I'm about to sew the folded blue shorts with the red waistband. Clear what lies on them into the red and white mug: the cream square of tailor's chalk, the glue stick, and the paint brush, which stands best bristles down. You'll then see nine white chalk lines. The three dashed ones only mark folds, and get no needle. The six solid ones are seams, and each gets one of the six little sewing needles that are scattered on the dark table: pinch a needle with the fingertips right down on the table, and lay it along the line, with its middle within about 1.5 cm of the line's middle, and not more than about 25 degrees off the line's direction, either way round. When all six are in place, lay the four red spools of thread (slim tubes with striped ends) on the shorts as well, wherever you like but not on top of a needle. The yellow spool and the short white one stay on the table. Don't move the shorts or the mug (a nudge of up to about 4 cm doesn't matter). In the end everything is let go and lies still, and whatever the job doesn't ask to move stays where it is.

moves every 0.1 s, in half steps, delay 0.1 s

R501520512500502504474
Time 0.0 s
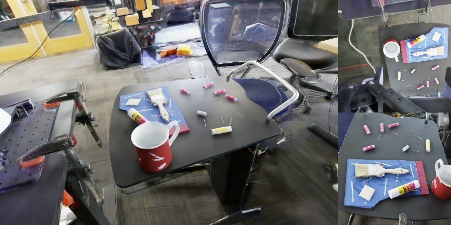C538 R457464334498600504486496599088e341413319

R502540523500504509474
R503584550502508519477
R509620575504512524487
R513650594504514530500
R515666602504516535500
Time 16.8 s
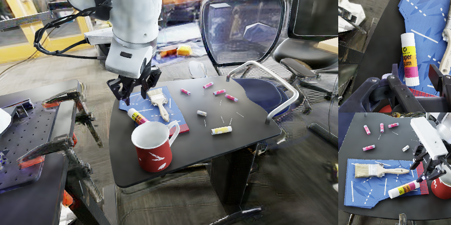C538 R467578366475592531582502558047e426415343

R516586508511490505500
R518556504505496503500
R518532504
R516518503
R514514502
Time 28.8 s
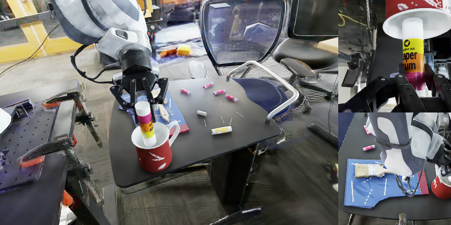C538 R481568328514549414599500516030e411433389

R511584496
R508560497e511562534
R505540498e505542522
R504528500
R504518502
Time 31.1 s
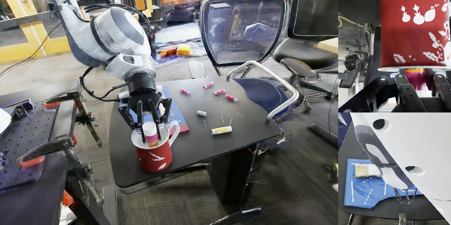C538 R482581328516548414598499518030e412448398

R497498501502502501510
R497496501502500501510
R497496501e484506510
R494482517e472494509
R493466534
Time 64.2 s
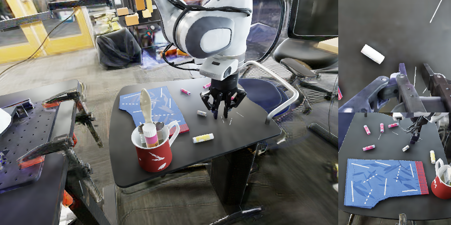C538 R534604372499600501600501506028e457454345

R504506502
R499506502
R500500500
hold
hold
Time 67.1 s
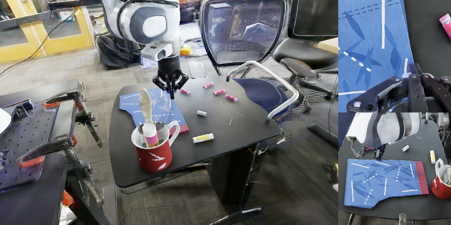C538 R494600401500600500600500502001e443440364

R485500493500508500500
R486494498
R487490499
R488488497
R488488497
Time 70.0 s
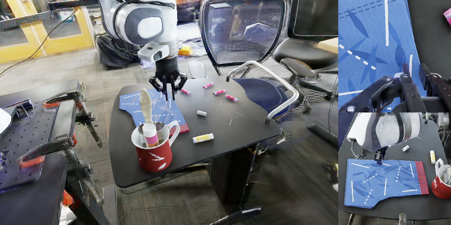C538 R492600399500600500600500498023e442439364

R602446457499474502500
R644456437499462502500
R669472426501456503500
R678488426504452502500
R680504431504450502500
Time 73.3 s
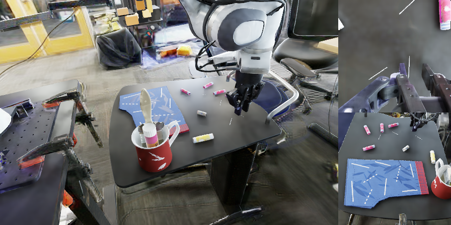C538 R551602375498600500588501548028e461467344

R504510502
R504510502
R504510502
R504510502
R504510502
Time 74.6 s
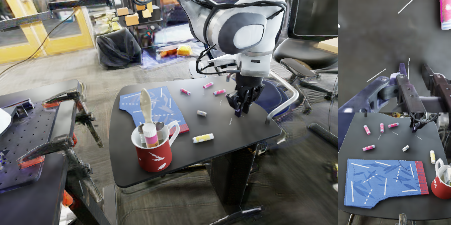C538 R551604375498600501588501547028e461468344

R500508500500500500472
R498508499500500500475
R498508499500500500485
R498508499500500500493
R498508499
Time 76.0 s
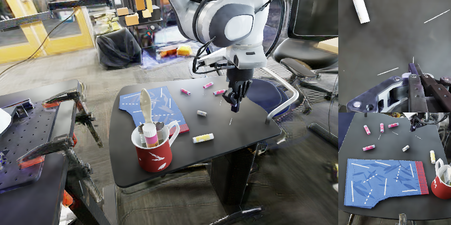C538 R543599375501600494568504573001e458458345

R272458460464368506499
R281458458464374510499
R297458459465382513499e410386551
R335466465473404512499e424414549
R369478472478422510499
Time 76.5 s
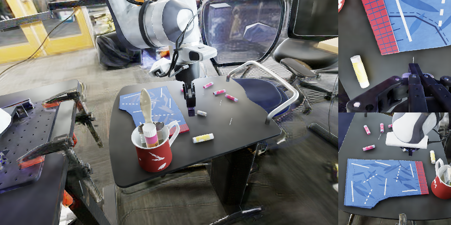C538 R507599371507597475495526597001e448440352

R414488482486450507499
R449496485492468503499
R476500489497482501499
R491504491501490498499
R494502495501494498499
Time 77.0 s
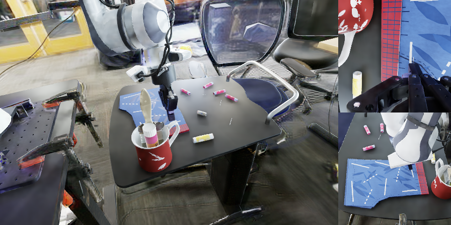C538 R494600368510594468468533589001e443437359

R495500497501494498499
R496496500
R499494502503496497499
R499492502
R500492500
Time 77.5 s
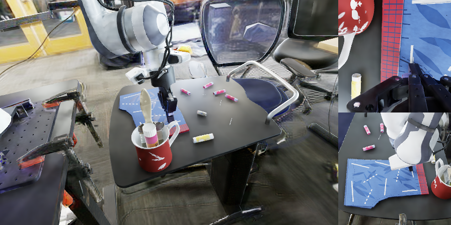C538 R493601368510594468467533588001e443437359

R498492499
R496492500
R493492501
R496492500
R497492501
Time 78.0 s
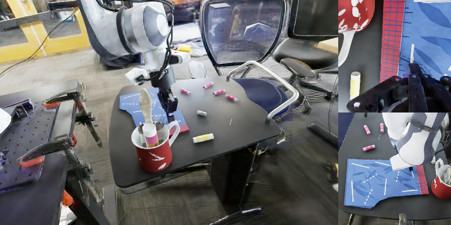C538 R493601368511595470465532588001e443437359

R498492499
R500494500
R499496497
hold
hold
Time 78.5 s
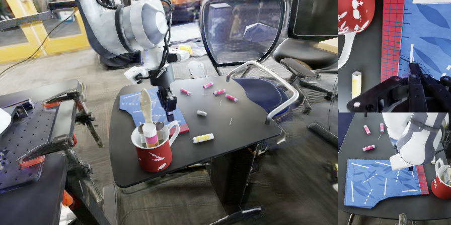C538 R493600368512595470466532588001e443436359

hold
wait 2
R502500501498500499527
R502498501498500499527
R509478500499496502525
R516460499501494503516
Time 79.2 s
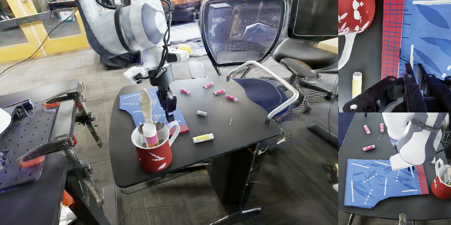C538 R493600368512595470466532588015e443436358

R563456496508472512508
R602458494512454521500
R593472490512460521500
R620488489516452523500
R588502497513462519500
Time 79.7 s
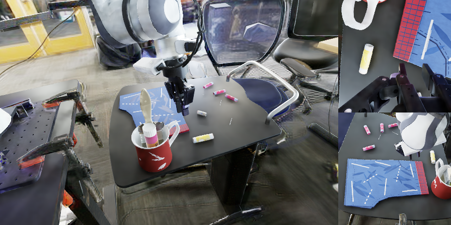C538 R505592367511596476450526582028e444434349

R609512508517452521500
R584520513514462517500
R612524515519452520500
R635524512525440523500
R643536511527440522500
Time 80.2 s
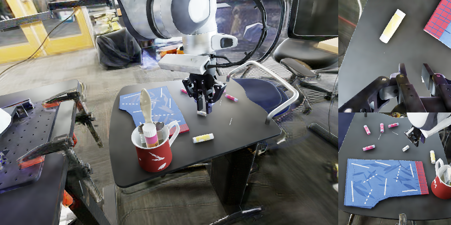C538 R522590366507599485427515566028e450439337

R640550508527446517500
R599568511523464513500
R562578518518478508500
R534562522515488507500
R520540523511494505500
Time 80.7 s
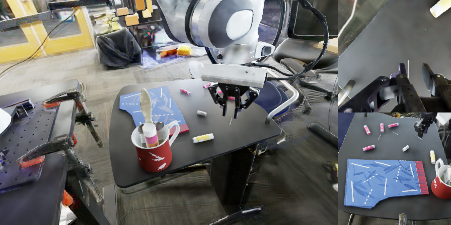C538 R539597365502600495411504546028e458454327

R518518517509496504500
R519506511507496503500
R516504508507498503500
R512506508506498505500
R508508506506498505500
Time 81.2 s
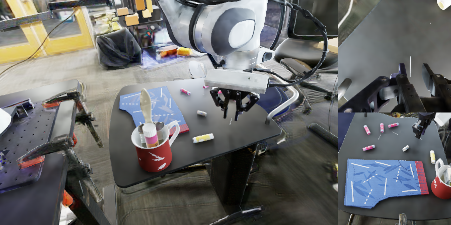C538 R541600366501600497410502544028e459458327

R505508504505498503500
R504506502
hold
hold
hold
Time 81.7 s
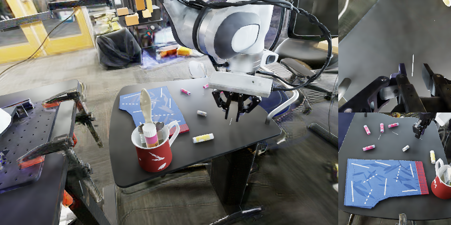C538 R542601367500600500410500544028e460461326

R497496501
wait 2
R498498499
R498498499
R498498499
R498498499
R498498499
R498498499
hold
R498498499
R498498499
R498498499
R499502497
R502506496498498499500
R503512497
R503516497
R503518497
R503520497
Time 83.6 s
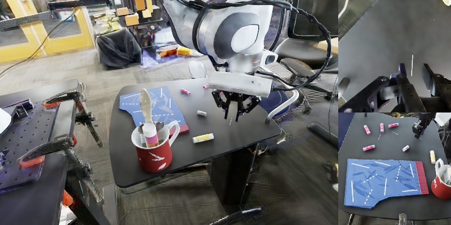C538 R542601367500600500410500543028e460461326

R504520500
R504522500
R506524501
R508524502
R508524502
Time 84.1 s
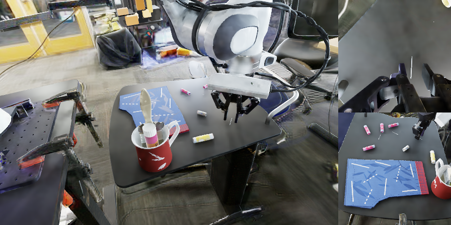C538 R541602367499600500410499543028e460461326

R511524501
R511524501
R513524501
R513522501
R514520502
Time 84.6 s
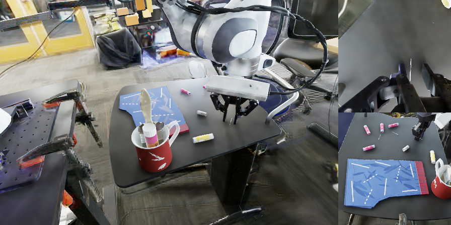C538 R540604367499600500410499543028e460462327

R514520502
R514520502
R514520502
R513518501
R511518501
R507518499
R503518499
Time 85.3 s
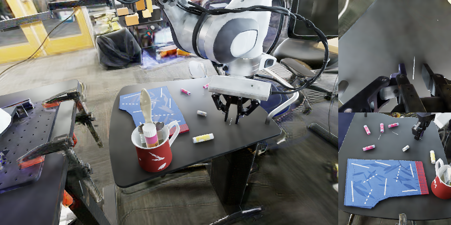C538 R542604367500600499410500543028e461463327

R500500500
R500500500
R500498500
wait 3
R498502499500500500472
R498506499500500500472
R496506498500500500475
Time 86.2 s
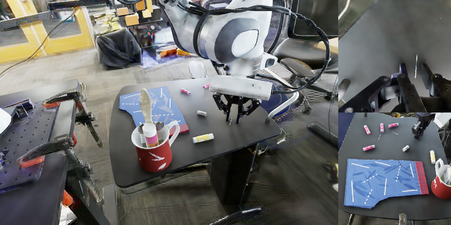C538 R543604367501600499410501543020e461463327

R493500497500500500485
R500500500
R500500500500500500506
R500500500500500500506
hold
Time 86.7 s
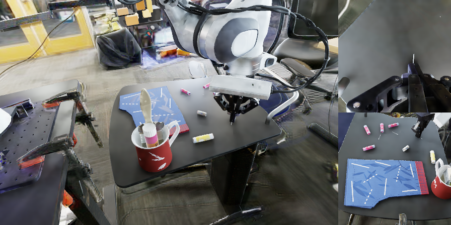C538 R543604368501600499409501542004e461463327

R495500502
R495500502
R495504502500500500493
R495506502500500500493
R495506502500500500495
R494500499
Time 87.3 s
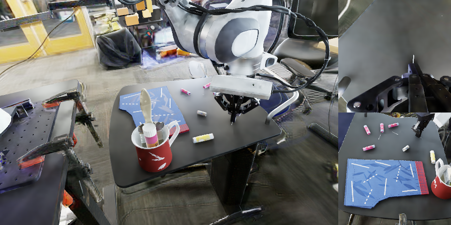C538 R543604368501600499409501542001e461463328

R494500499
R494500499
R490476502
R489452504
R451432535499492502499
R412414565499484502499
R367418597498476504499
R336430611497472503499
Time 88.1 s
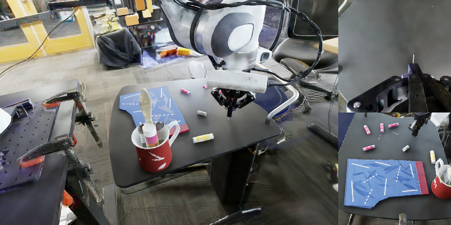C538 R540601375501600501407501538001e460460329

R317446614497472503499
R310456610495472502499
R311460604495472502499
R317458600495474502499
R328458594496476500499
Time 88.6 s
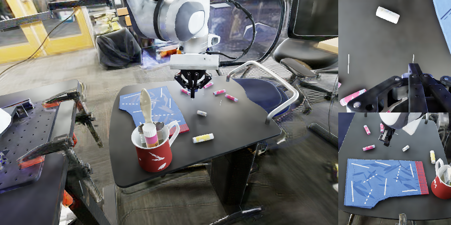C538 R511598401500600502401499517001e456450340

R340458589496476500499e447428566
R368472566496480498499e454444560
R392486547495486497499
R432496515495492497499
R460502495495498497499
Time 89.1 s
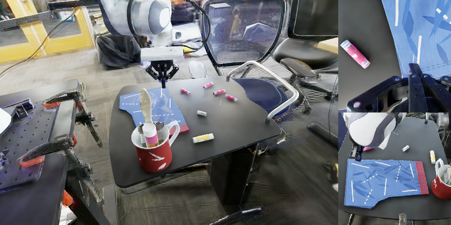C538 R485599421498600502400498500001e451446352

R482504483
R491506481
R492502483
R492494488
R493488492
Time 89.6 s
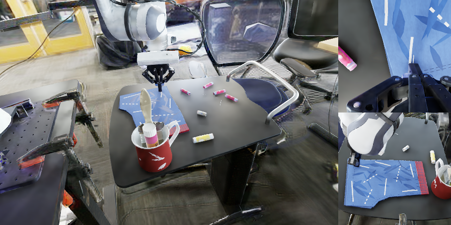C538 R482602420498600500400498498001e451447355

R494484493
R494484493
R494484493
R494484493
R494484493
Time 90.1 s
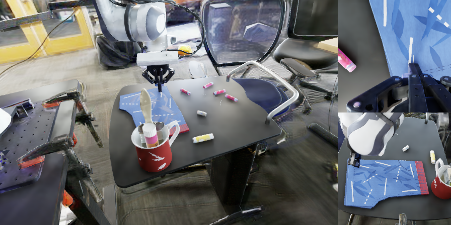C538 R482602420499600500400499499001e451447355

R494484493
R494486493
R496490494
R495494496
R497498497
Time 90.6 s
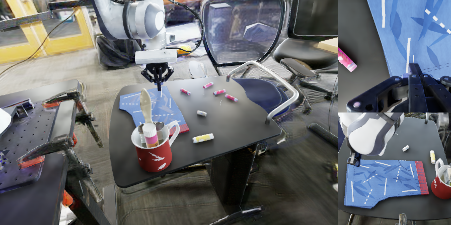C538 R481600420499600500400499500001e450445355

hold
hold
hold
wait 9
R502500501500500500527
R502498501500500500527
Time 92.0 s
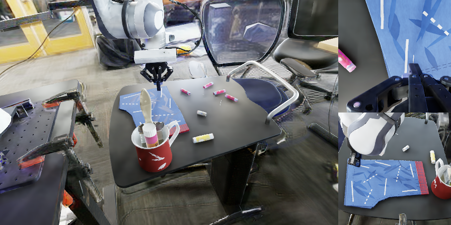C538 R481600419499600499400499500001e450445355

R507480499500500500525
R512460497500502500516
R553450481500508500508
R593446461500514500500
R630458443500520500500
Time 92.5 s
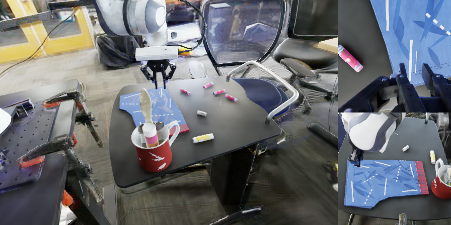C538 R485597418500600499400500504028e450444353

R652474434502522501500
R658490435504522502500
R659500442505522504500
R655510451505522504500
R652516458505522504500
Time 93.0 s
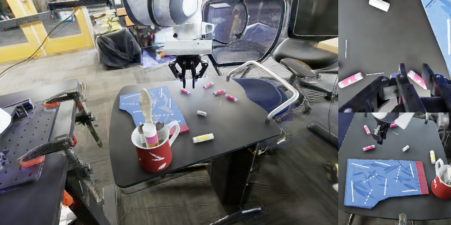C538 R514591402501600497402502521028e453445343

R633528469505518504500
R617536477505516503500
R580550493505508503500
R551558504505504503500
R526548510
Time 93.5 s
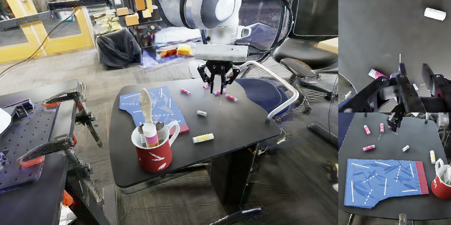C538 R535594394501600498406501534028e458456340

R514532513
R512516512
R510506511
R508502512
R506502511502494501500
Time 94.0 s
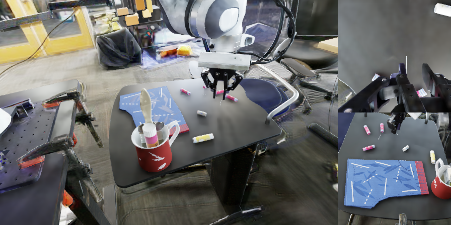C538 R537598394500600499406500535028e460461340

R504504511
R502506505
R503506499
R502504496
R502500496
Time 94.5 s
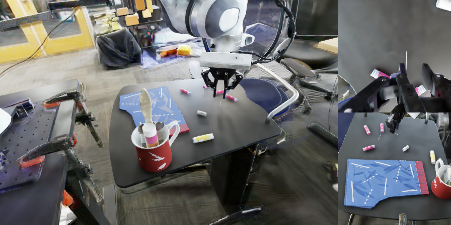C538 R538599395500600500406500533028e460462341

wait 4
R500504500
R503510499
R505514498
R505518498
R504522500
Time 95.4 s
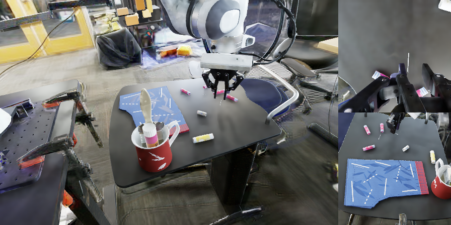C538 R538599395500600500406500533028e460463341

R504520502
R504518502
R504516502
R505514503
R505512503
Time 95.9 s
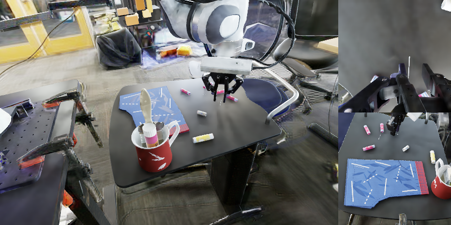C538 R538602395499600500406499533028e461465341

R505512503
R505512503
R505512503
R505512503
R505514503
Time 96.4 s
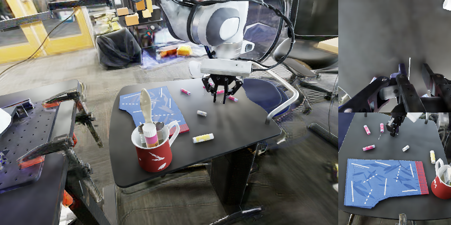C538 R538604395499600500406499533028e461466342

R505514503
R505514503
R504514502
R500500500500500500500
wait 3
R500504500500500500472
R500508500500500500472
R500508500500500500475
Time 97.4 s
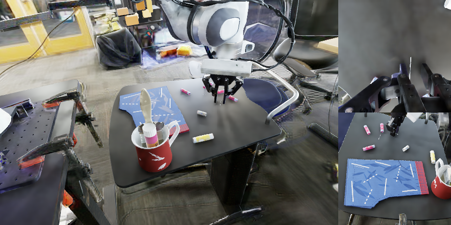C538 R538604395499600499406499533020e461466342

R498508499500500500485
R498508499500500500493
R498506499
R498506499
R498506499
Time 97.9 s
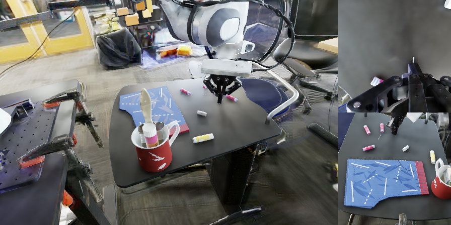C538 R538604395499600500406499533001e461465342

R497484501
R496462500
R453440496500520500499
R411420492500538500499
R354428487500560500499
R314442478498576499499
R287458465498584499499
R277466458496588498499
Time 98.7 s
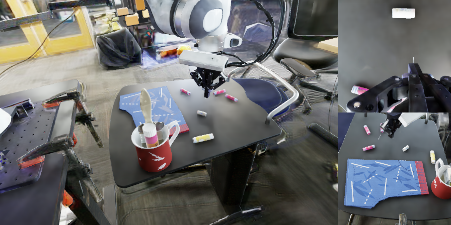C538 R523598396499600501418499557001e457453342

R274466459496590498499
R278462461496592498499
R293460466499586497499
R309460471499582497499
R344476474499566497499e421436565
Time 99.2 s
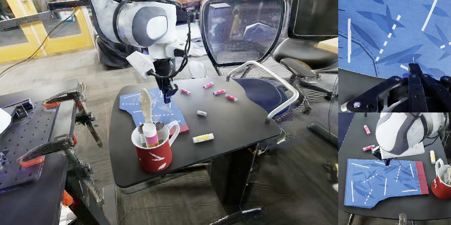C538 R487598392499600499458500591001e446437351

R375492479501554498499
R416502485502538496499
R448510489502526496499
R469512490503516499499
R481516493503512499499
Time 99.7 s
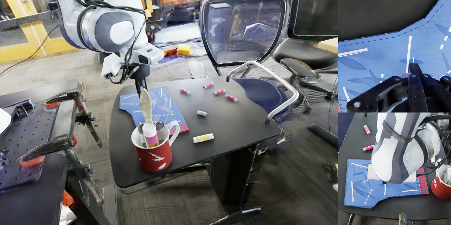C538 R469599390500600499482501598001e438432362

R484512497502508501499
R485508500502508501499
R485504504503506499499
R489500506504506500499
R489500506503506499499
